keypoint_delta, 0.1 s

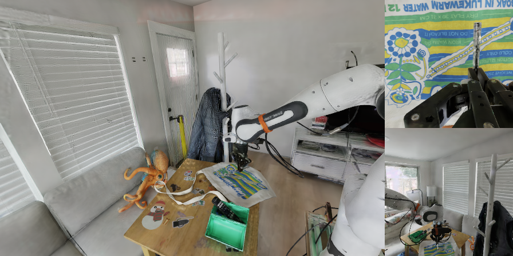R 211 525 693, 0 100 -4, 46 -4 -89, 7. Camera 604, -3 35 93, 100 9 0

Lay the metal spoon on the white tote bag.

R504526510503498503497500515
